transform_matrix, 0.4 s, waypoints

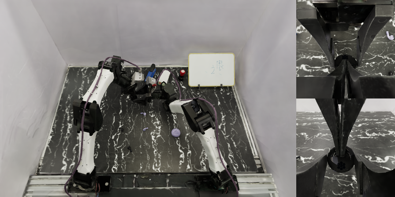R 439 98 113, 0 99 11, 100 -1 2, 49. L 438 97 140, -4 -71 -70, -100 3 3, 0. Camera -123 31 975, 53 -1 -84, -1 -100 0
right matrix: -0.017 1.000 0.004 0.439 -0.109 -0.006 0.994 0.098 0.994 0.016 0.109 0.113; gripper: 0.049
left matrix: 0.007 -0.999 -0.042 0.438 -0.699 0.025 -0.715 0.097 0.715 0.034 -0.698 0.140; gripper: 0.000

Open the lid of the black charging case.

right matrix: 0.002 1.000 0.000 0.438 -0.108 0.001 0.994 0.101 0.994 -0.002 0.108 0.110; gripper: 0.038
left matrix: -0.007 -1.000 0.001 0.440 -0.711 0.004 -0.703 0.091 0.703 -0.006 -0.711 0.146
